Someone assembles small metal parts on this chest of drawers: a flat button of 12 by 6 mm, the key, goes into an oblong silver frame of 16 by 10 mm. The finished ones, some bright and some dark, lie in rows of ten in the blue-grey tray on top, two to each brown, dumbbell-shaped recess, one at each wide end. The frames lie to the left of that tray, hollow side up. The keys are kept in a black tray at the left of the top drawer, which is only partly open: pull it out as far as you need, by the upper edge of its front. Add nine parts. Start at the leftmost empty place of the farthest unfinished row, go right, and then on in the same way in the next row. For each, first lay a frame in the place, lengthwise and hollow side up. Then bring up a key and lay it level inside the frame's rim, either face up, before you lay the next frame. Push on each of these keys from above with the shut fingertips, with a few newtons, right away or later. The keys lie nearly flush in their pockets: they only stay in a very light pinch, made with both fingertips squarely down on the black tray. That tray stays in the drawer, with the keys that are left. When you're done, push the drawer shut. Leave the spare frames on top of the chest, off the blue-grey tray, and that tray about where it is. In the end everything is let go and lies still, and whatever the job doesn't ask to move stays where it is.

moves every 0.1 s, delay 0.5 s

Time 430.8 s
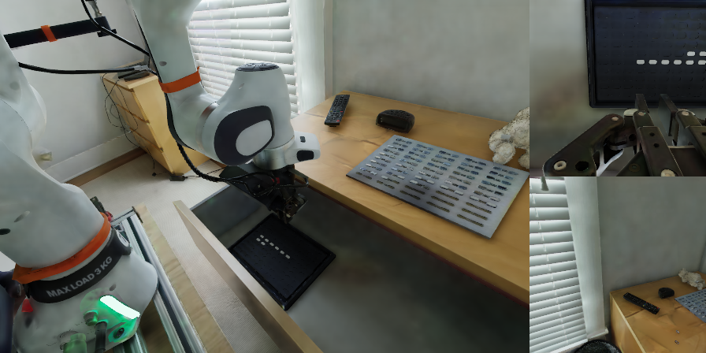C537 R493618358501600501432500574018e455452332

R497541501
R498542500
R498535500
R498532500
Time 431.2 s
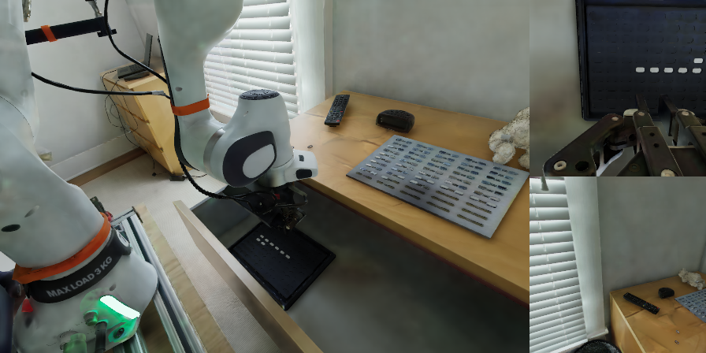C537 R491631359501600501432500573018e464463342

R499527500
R499523501
R499519500
R498516500
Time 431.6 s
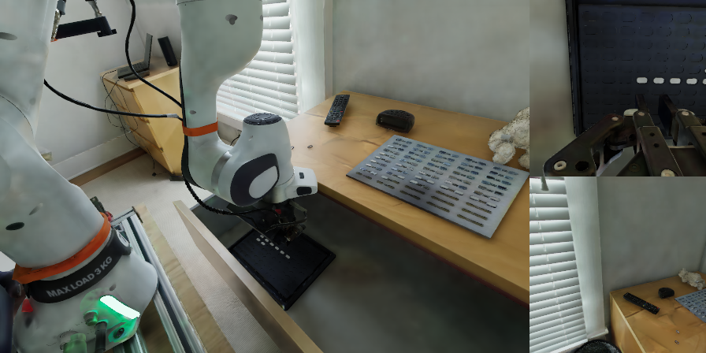C537 R491641359501600501431500573018e470473348

R498511500
R498509500
R498508500
R498509500
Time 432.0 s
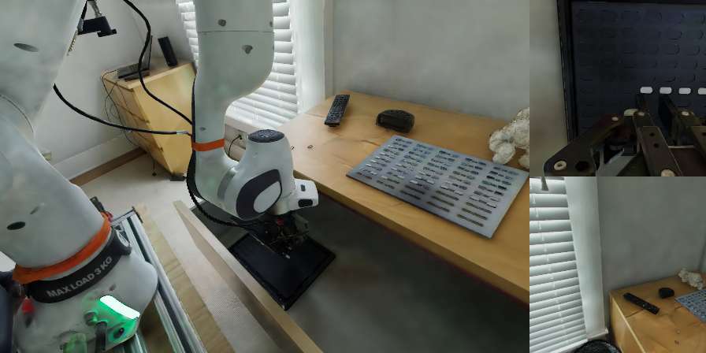C537 R491649359501600501431500572018e474481352

R497509499
R497507499
R497504499
R497502499
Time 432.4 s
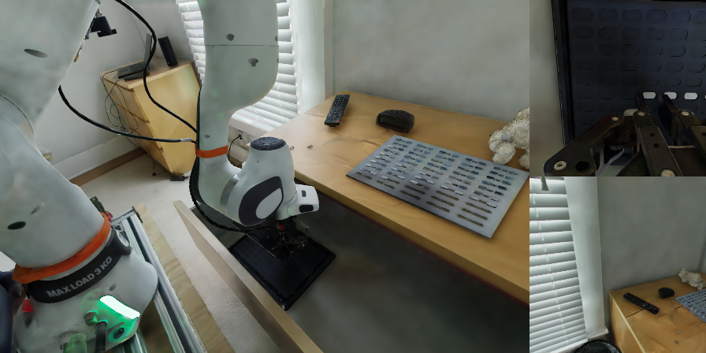C537 R491652359501600501431500572018e476484353

R498500500
R497499500
R497499500
R497499500
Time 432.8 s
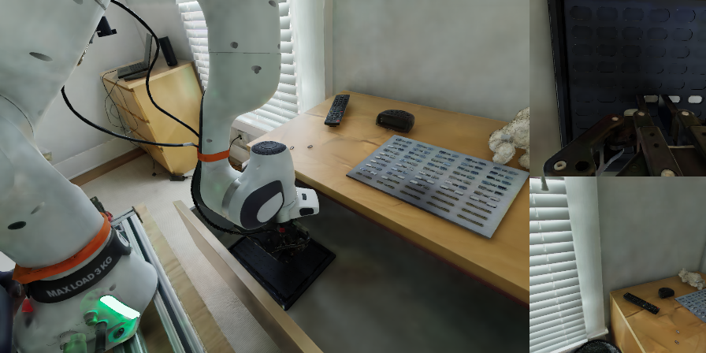C537 R491655359501600501431500572018e476487354

R497499499
R498499498
R498499497
R498499498
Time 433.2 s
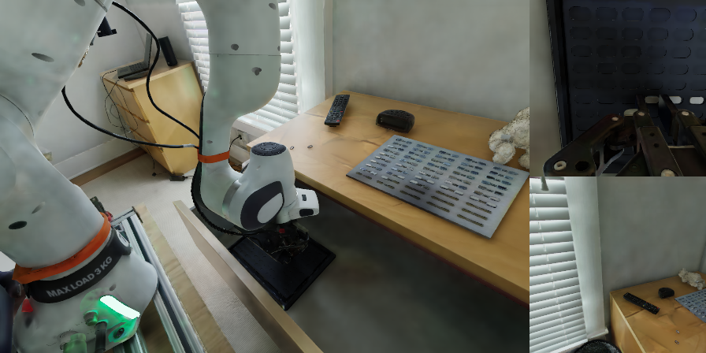C537 R491655359501600500432501573018e476487355

R498499499
hold
hold
hold
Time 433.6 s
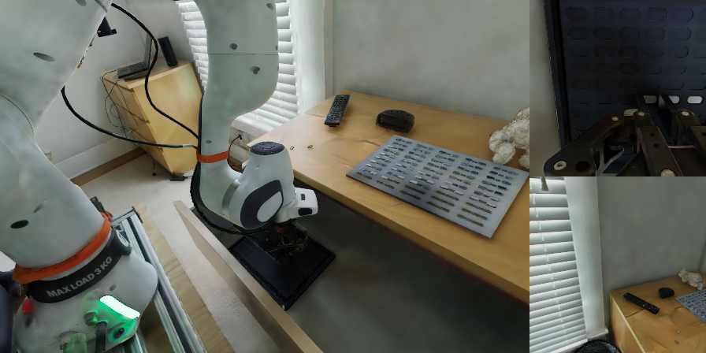C537 R491655359501600500432501574018e475487356

hold
R501501501
R501502501
R501504501
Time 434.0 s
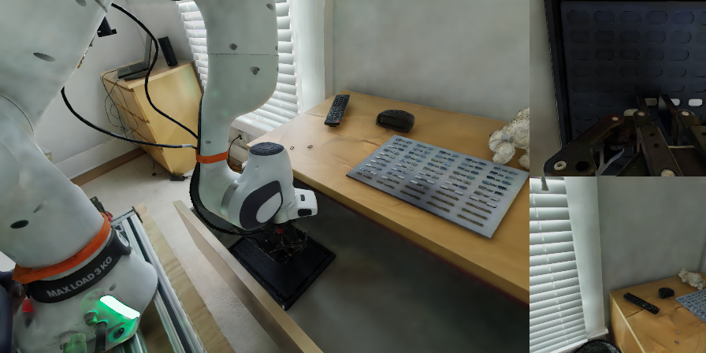C537 R490655359501600500433501574018e475487356

R501506501
R501506501
R501506501
R502505502
R503504502
R503504502
R503504502
R503504502
R503504502
R502503502
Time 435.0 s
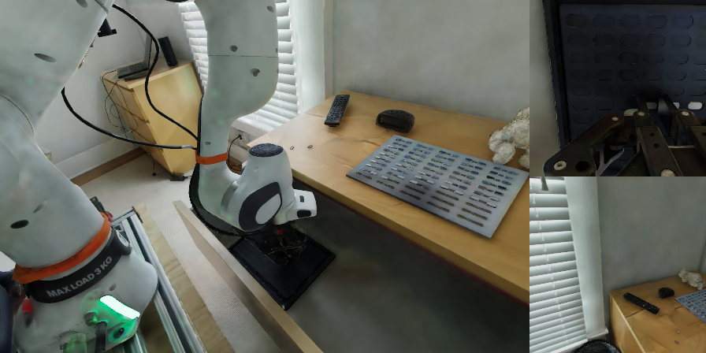C537 R490655359501600500433501574018e476488356

R501502501
hold
hold
hold
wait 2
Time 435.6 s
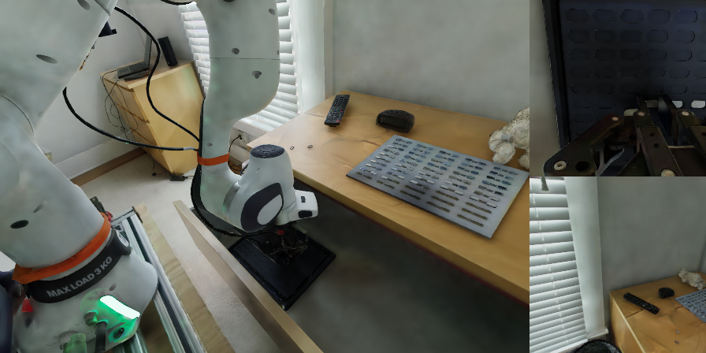C537 R491656359501600500432501574018e476489356

hold
R500500500500499500494
R500500499500499500494
R500500499500499500495
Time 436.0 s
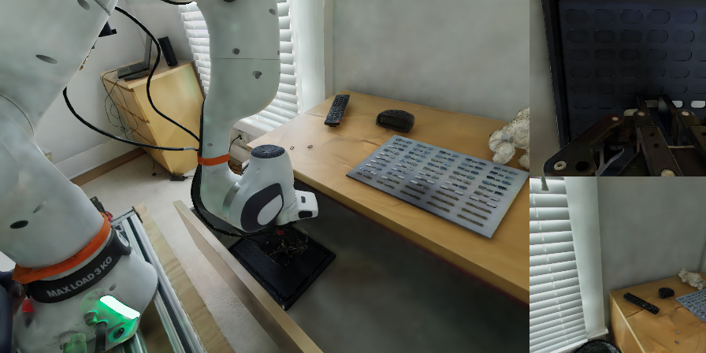C537 R491656359501600500433501574018e476489356

hold
R500499498
R500497498
R500495498
R500494498
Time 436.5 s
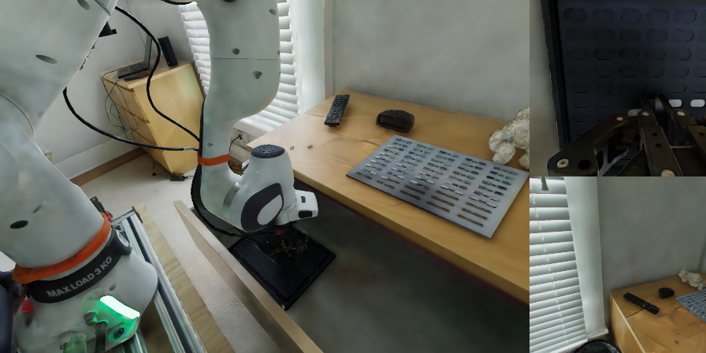C537 R491656359501600500433501574012e476489356

R499492498
R499490499
R499489499
R499487499
R499480499
R499473499
R498462498
R496453496
R493453494
R492455493
R490466493
R489475493
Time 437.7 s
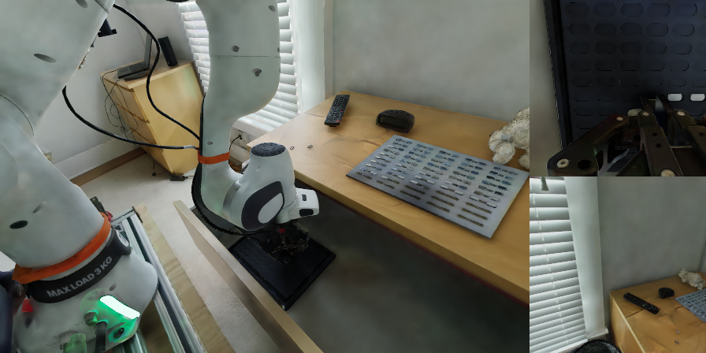C537 R492654360502600501433501574011e475486355

R489483494
R490488494
R491489494
R492490494
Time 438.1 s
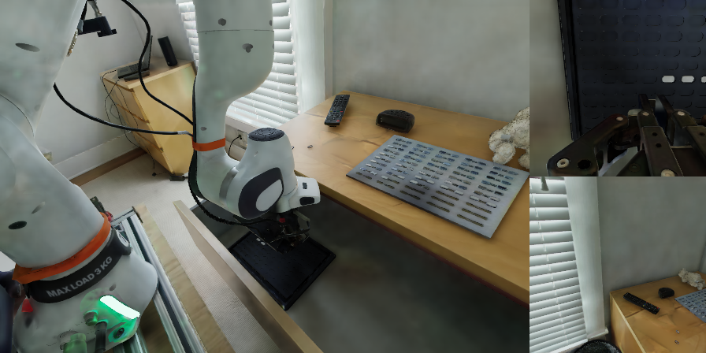C537 R494645361503600502433501574011e473479352

R493490496
R496491497
R498494499
R499497499
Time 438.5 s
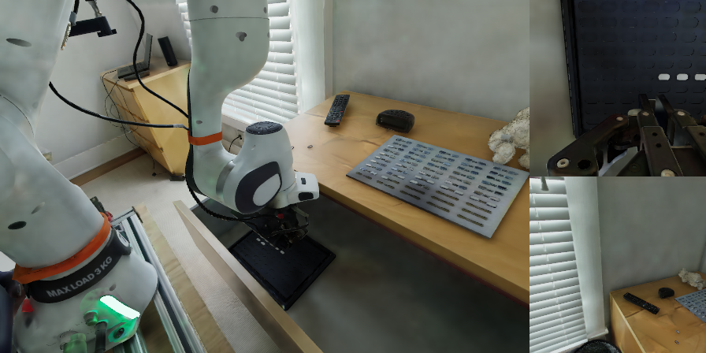C537 R492643360503600501432501574011e471475350

hold
R500502500
R501503501
R501503501
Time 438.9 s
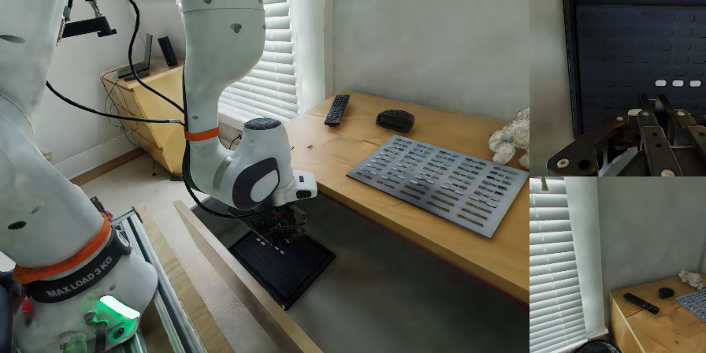C537 R491640359501600500432501573011e470473349

R501503501
R501503501
R501503501
R501503501
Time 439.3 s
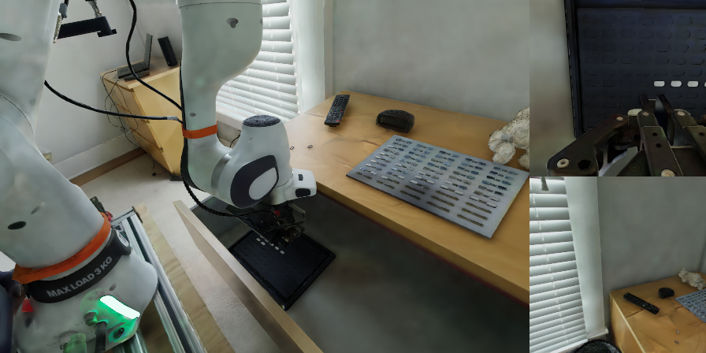C537 R490640359501600500432501573011e469472349

R501503501
R501503501
R502503501
R502503501
R502502501
R502501501
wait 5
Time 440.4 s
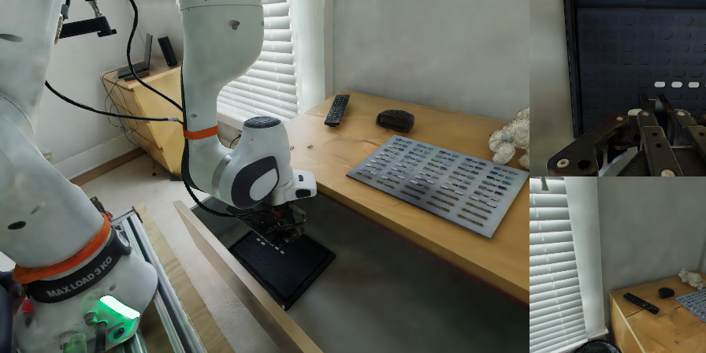C537 R491640359501600500432501573011e470472349

R500494500
R500488500
R500473500
R501460500
R501440497
R500425494
R501414491
R498431488
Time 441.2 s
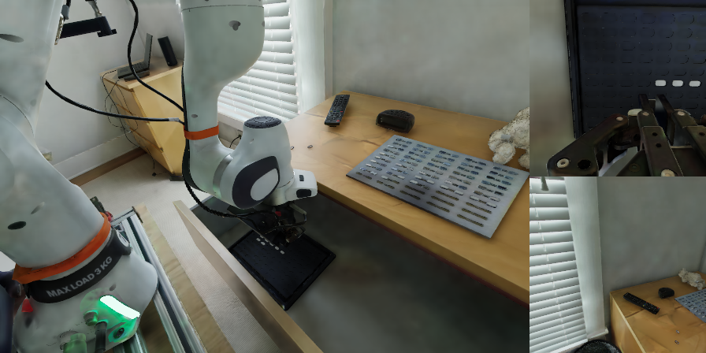C537 R492640359502600500432501573011e469470347

R498429485498500500500
R500430484
R504425487
R520427486498500500500
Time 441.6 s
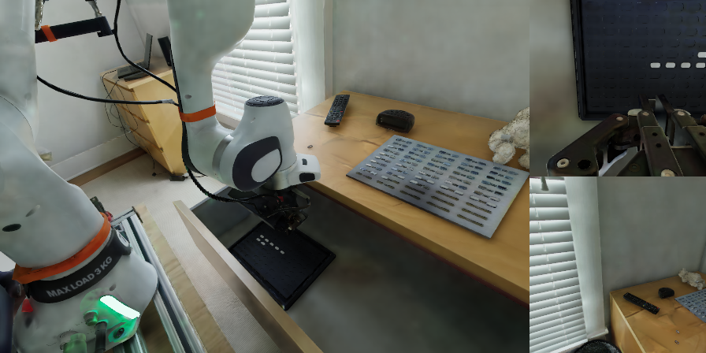C537 R494626362501600502433500574011e462460339

R532432485
R539451487498501500500
R543469491
R543484495
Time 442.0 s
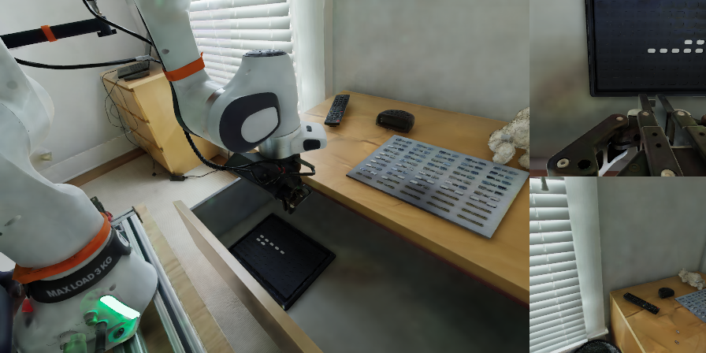C537 R498607361501600502433499574011e448448327

R530495497500500503500
R532501498500500504500
R536505498500500504500
R544505498499500503500
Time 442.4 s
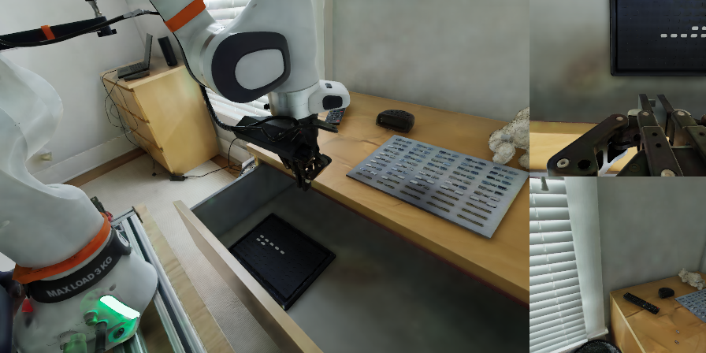C537 R510590357503600500434502575011e436442323

R535505498
R537505498
R539505499499499503500
R545503499
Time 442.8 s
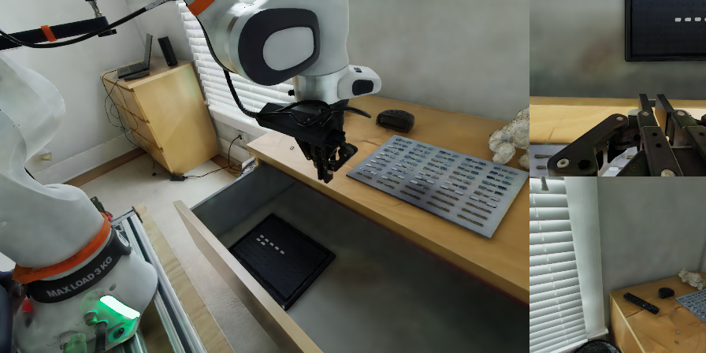C537 R520588356503600501434501576011e440444322

R535503498
R537504498
R539504498
R545504498
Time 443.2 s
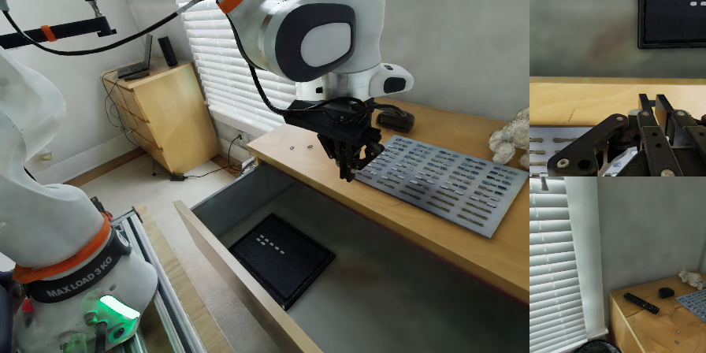C537 R531589356502600501435501576011e448447322

R536503499
R538504499
R539505499
R540504499499500502500
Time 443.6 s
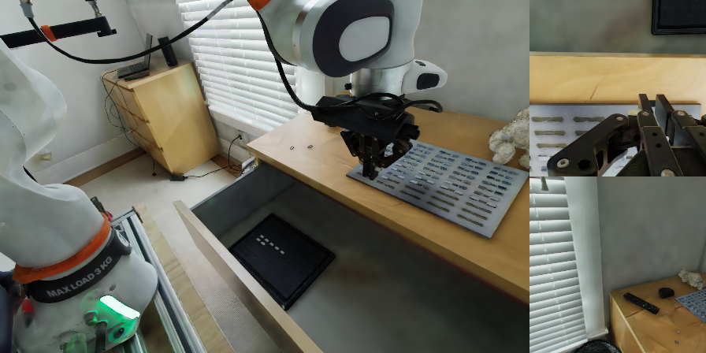C537 R543589355502600501435501576011e455450322

R534504499
R528509499
R522512499499499503500
R518514500499499503500
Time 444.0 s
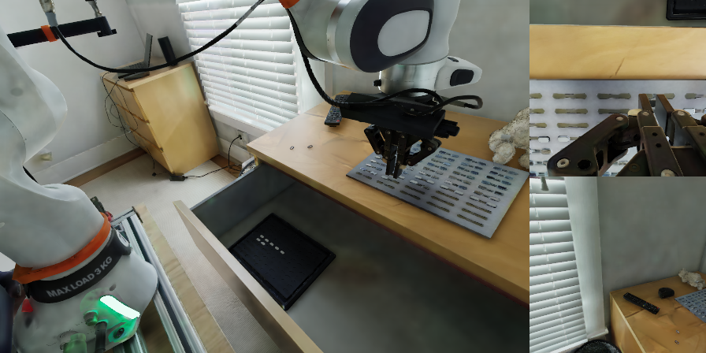C537 R554589354502600501435500576011e462455322

R516513500
R513511500
R510507500
R507507500
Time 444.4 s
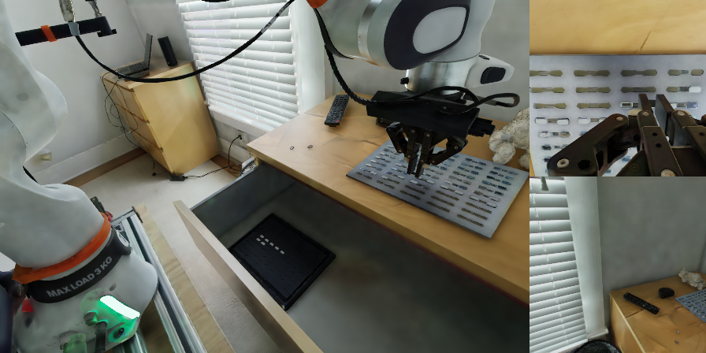C537 R563590354502600501436500577011e468460322

R505507500
R504508499
R504509499
R503507499
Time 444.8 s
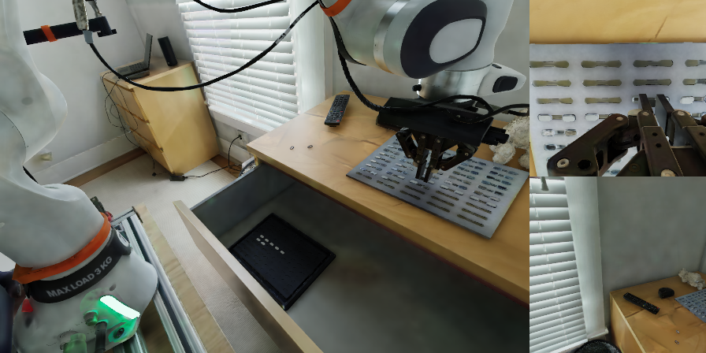C537 R567594354501600502436499577011e472463322

R502504500
R501502500
hold
hold
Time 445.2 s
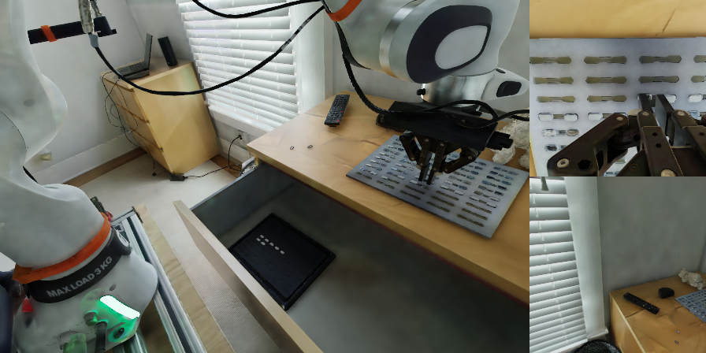C537 R568596354501600502436499577011e474465322

hold
hold
hold
hold
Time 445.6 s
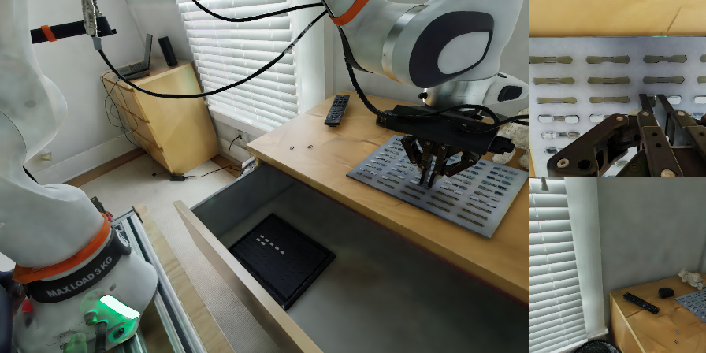C537 R569597353500600501436499576011e475466322

hold
hold
hold
hold
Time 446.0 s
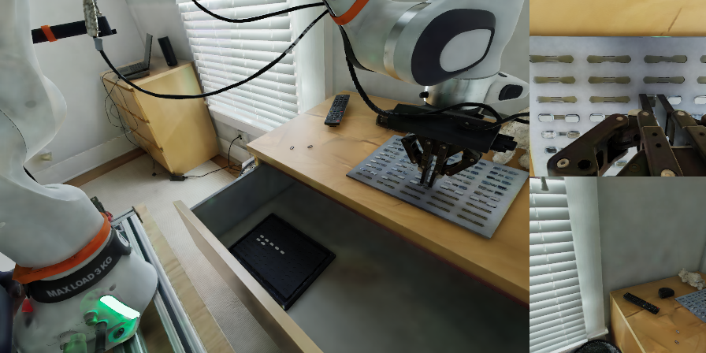C537 R569597353499600501435499576011e475467322

hold
R500501500
R500503500
R500505500
R500506501
R501505501
R501503501
R502501501
R502500501
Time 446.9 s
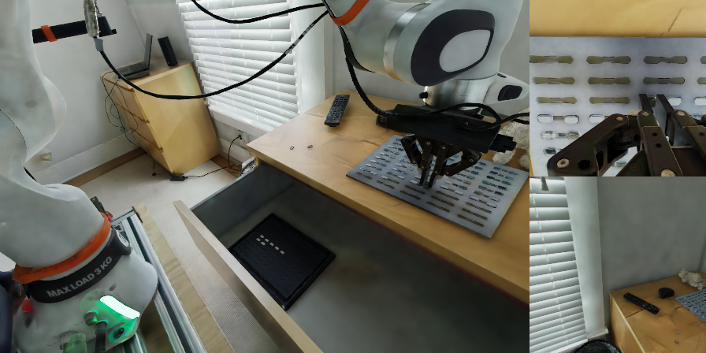C537 R569598353499600500435499576011e475467323

R502500501
R502500501
R502501501
R502501501
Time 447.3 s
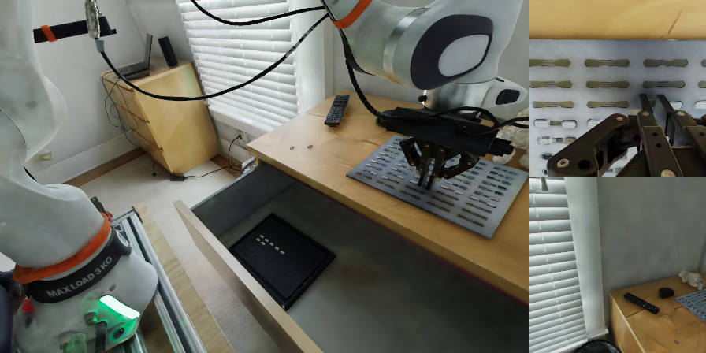C537 R568599353498600500435499576011e476467323

hold
hold
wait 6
R500499500499500500507
R500499500499500500507
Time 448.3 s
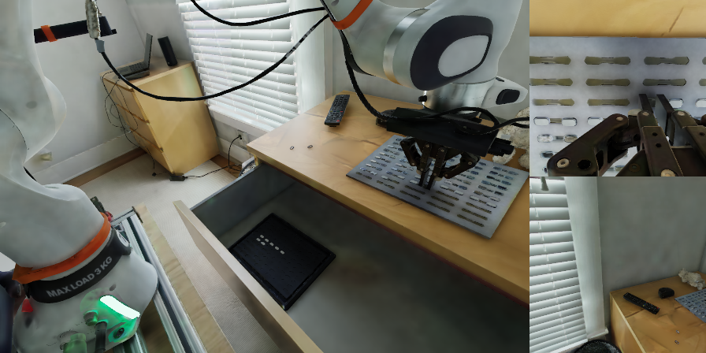C537 R569599354499600500435499576011e476467323

R500499500499500500505
hold
R499497500
R499495500
R499495499500501500482
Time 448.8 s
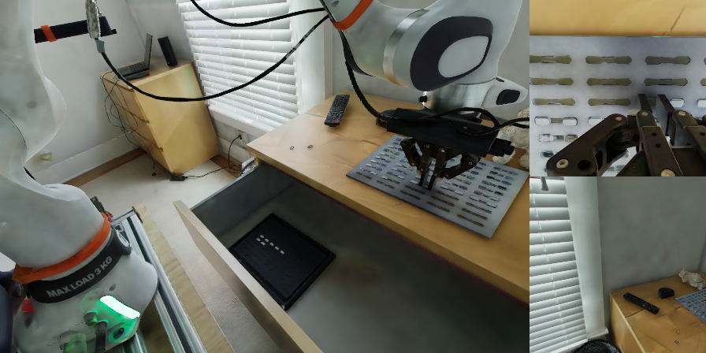C537 R569599354500600500434500576019e476468323

R499495499500501500482
R498496499500501500485
R497496499500500500495
R497496499
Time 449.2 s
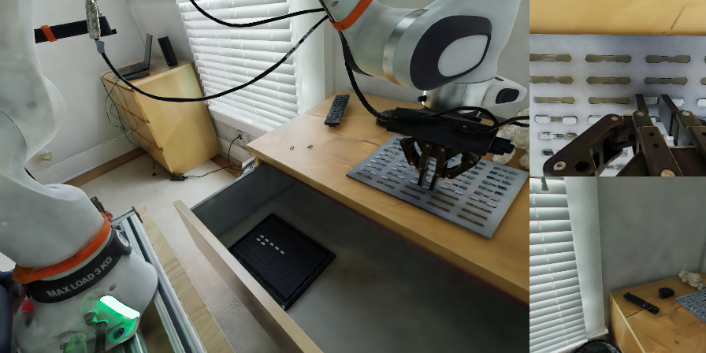C537 R569599354500600500435500576018e476468323

R497496499
R497496499
R497497499
R496498499
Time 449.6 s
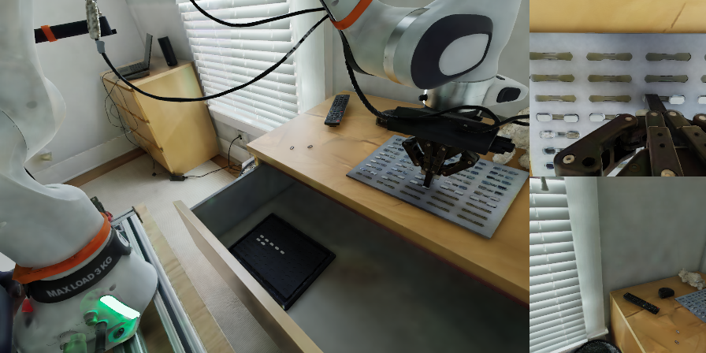C537 R570598354500600500435500576000e476467323

R496499499
R495500499
R496503499
R496506499
R498508499
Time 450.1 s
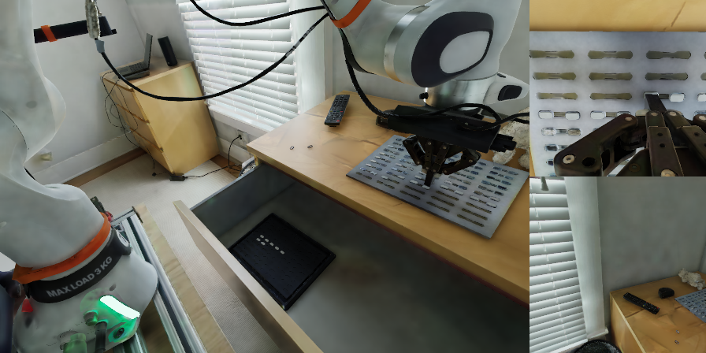C537 R570598354501600500435500576000e475467323

R499510499
R501508500
R503507500
R504506501
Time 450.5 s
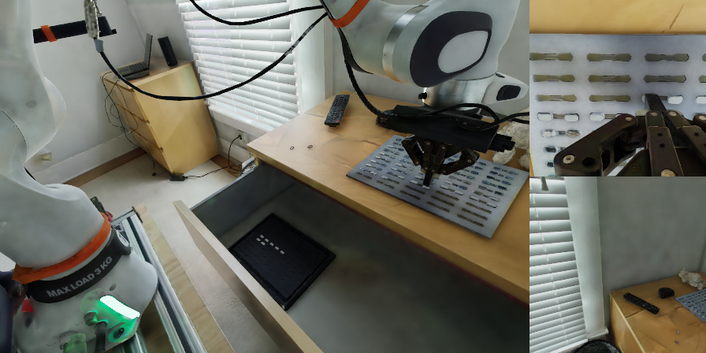C537 R569598354500600500435500576000e475467323

R505505501
R505505501
R504505501
R503504501
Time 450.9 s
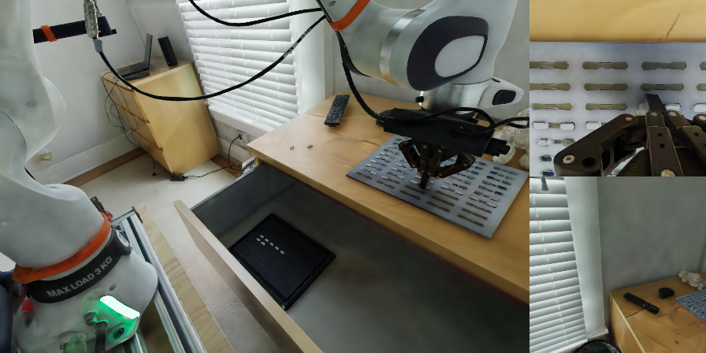C537 R567599353499600499435500576000e475467323

R502503500
R502503500
R502503500
R501497500
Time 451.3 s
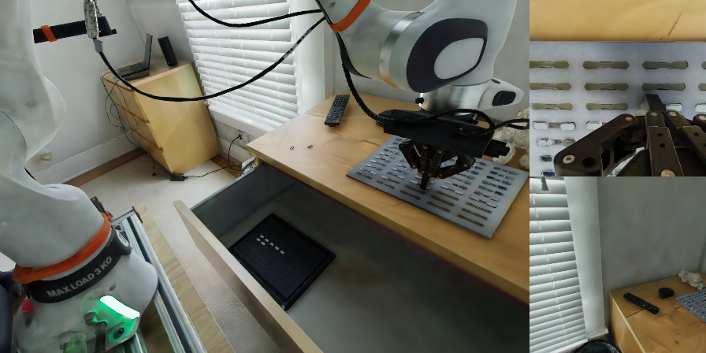C537 R568600353500600500435500576000e475467323

R501491500
R503478501
R504465502
R508454504
R508447505
R506451506500501503500
R503459507500501503500
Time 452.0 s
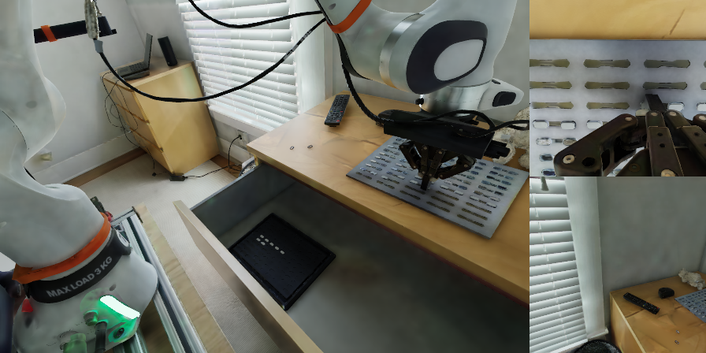C537 R569599353500600500435500576000e475467323

R498472506501501504500
R495482505501501504500
R492488505501501504500
R492489504501500504500
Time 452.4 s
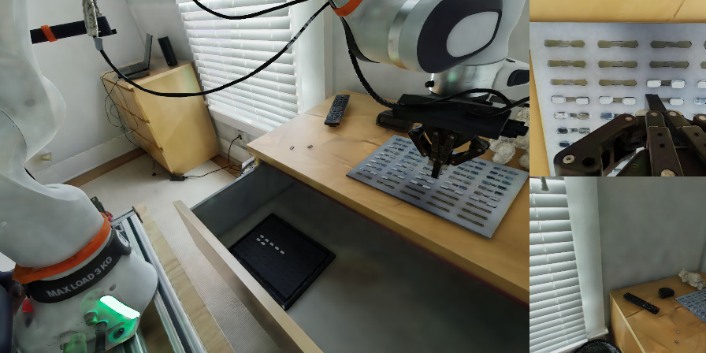C537 R574589354503600499435502576000e474465323

R492489505501500504500
R492489505501500504500
R494490504501500503500
R495492502
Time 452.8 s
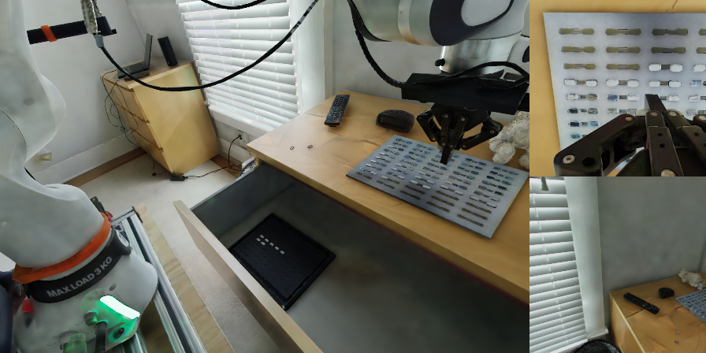C537 R575585354503600499435503576000e473464323

R497495500
R498498499
hold
hold
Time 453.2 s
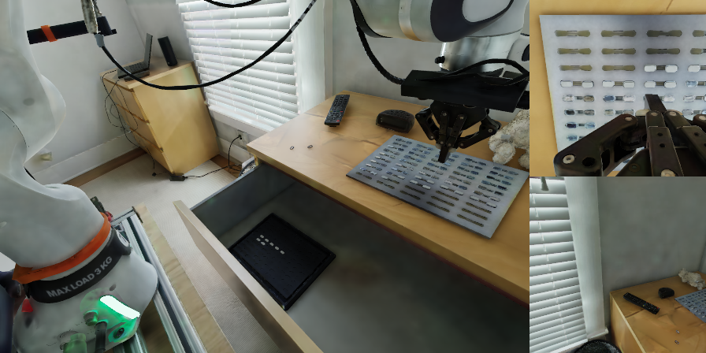C537 R574584355500600499436501577000e473464323

hold
hold
hold
hold
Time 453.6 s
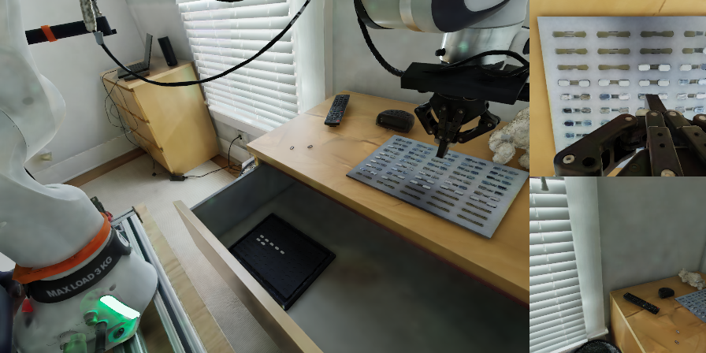C537 R573582356499600500435500576000e472463323

hold
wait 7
R496500497
R491501493
R480501485
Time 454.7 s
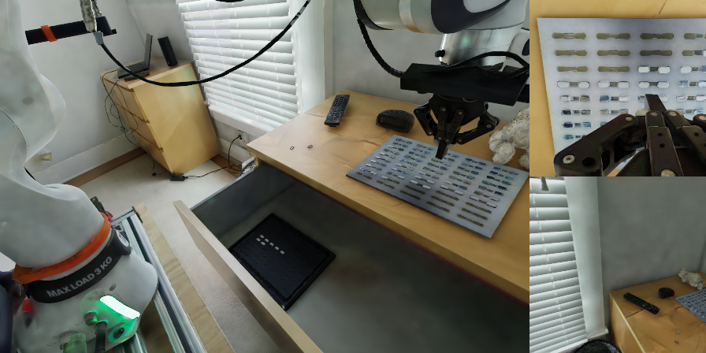C537 R573583355499600500435500576000e472463323

R471501479
R464499474
R458498471
R457497471
R456496471
R456496472
R455497472
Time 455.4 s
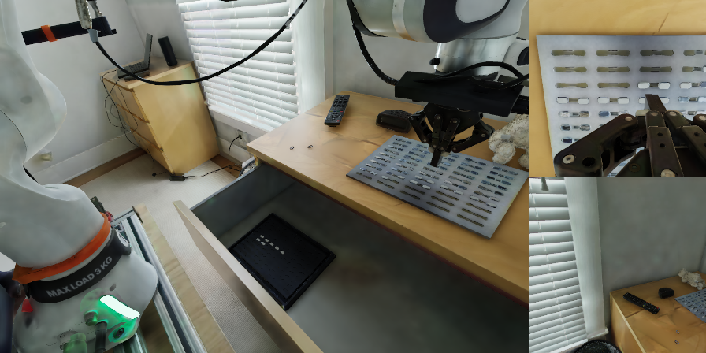C537 R568585352498600500435499576000e470461322

R467496480
R467496480
R467496479
R463497476
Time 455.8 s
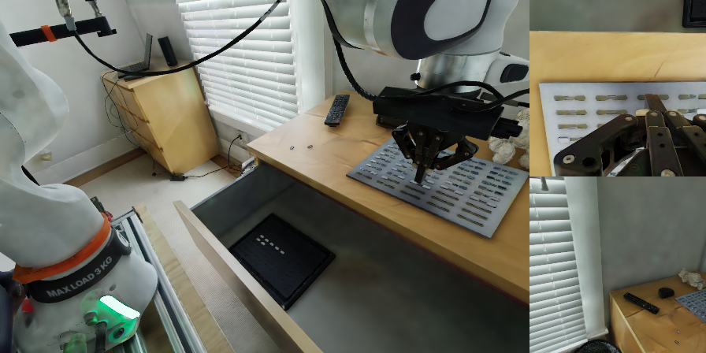C537 R556586342497600500435499576000e462454319

R471497481
R470496480
R468496479500500497500
R464497476
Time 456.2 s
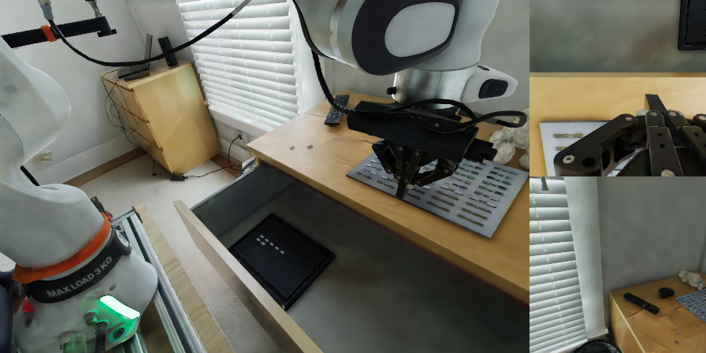C537 R545587335497600500435499576000e455450317

R473496481500500497500
R472496480500500497500
R470496479500500497500
R465497475501500497500
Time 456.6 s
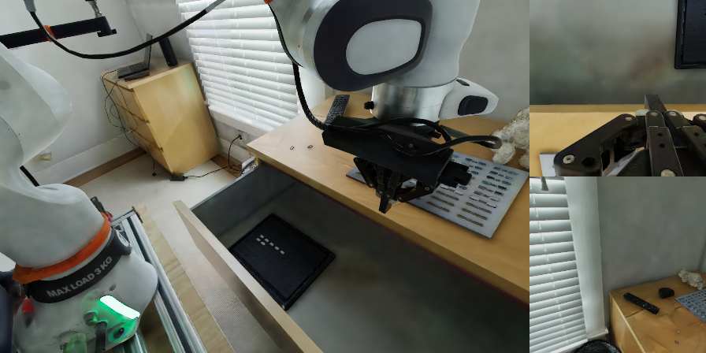C537 R537587329497600500436498576000e449447316

R474496481500500497500
R473496480500499497500
R472495479500499497500
R467497476500499497500
